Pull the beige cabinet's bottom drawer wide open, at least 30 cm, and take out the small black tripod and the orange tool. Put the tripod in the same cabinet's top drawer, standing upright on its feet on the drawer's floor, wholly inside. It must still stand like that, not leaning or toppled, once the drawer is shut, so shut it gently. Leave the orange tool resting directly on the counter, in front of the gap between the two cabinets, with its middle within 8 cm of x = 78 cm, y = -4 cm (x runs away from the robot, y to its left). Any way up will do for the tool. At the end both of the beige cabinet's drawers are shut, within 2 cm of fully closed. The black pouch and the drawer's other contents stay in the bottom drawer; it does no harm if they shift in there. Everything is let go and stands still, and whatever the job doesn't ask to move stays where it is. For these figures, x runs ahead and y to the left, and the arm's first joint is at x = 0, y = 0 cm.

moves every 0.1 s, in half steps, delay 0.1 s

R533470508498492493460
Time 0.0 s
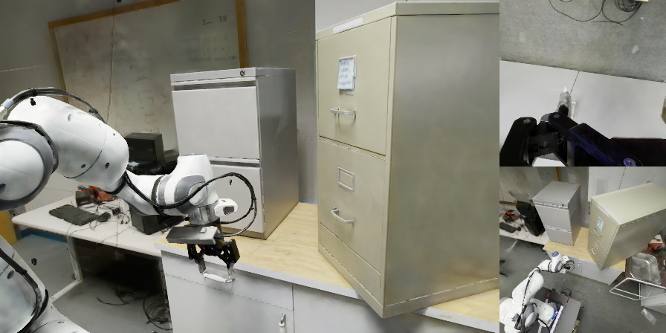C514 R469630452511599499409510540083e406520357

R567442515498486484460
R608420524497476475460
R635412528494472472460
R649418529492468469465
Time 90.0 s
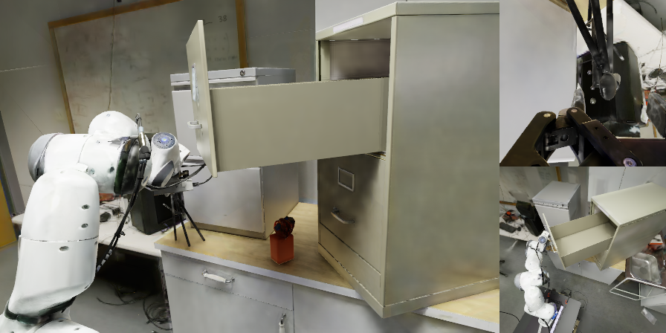C514 R416595563482564575402499478060e422532404

R500500494
R500500494
R500500494
R500500494
R500500494
R504504500499486497500
R507506505499470497500
R511510511498460499500
R516510519499454502500
R513514533500454504500
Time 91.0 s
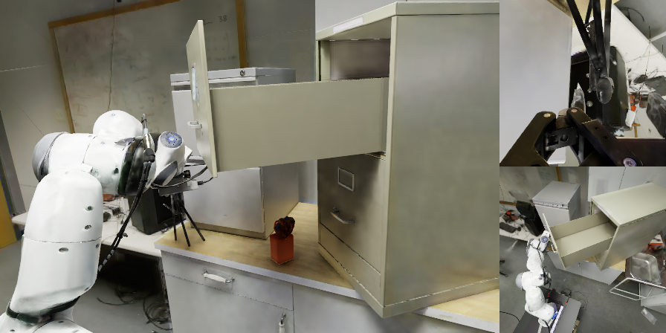C514 R416596562474565571406501465060e425533404

R508516540500456504500
R493524551500470504500
R480532557502482507500
R472538558500490504500
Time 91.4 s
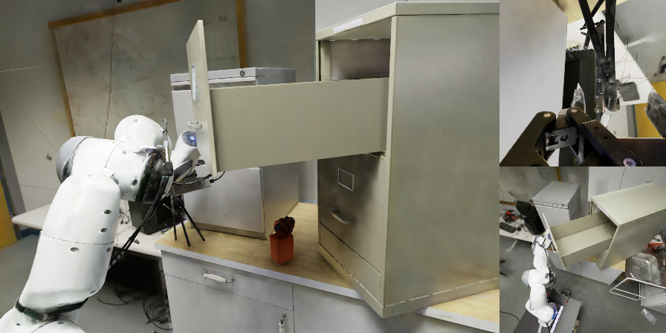C514 R418598565462565565414501449060e431537408

R470542555499492502500
R481530544
R495520535
R505512526
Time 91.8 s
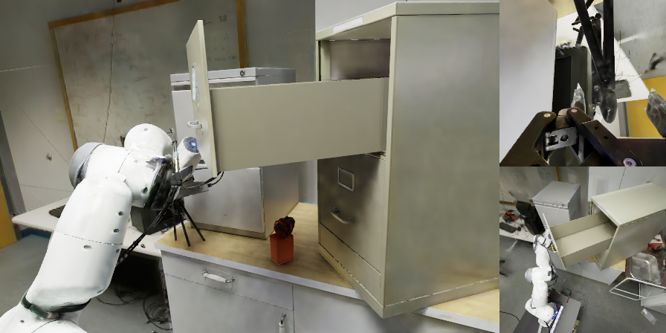C514 R413603570457564564416499446060e433542413

R510508519
R511508517
R510508514
R506510513
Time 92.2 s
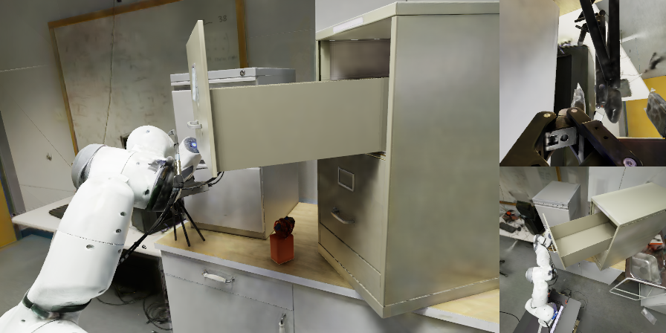C514 R414603571458564564416500445060e433544415

R503508508
R500506504
hold
hold
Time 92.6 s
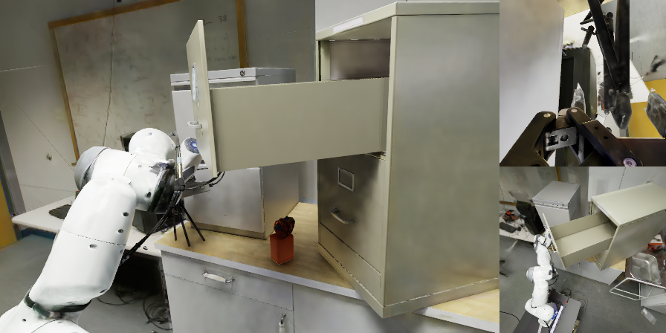C514 R414604573458565564416500445060e433545416

R500496496
R500498496
R500500496
R500500496
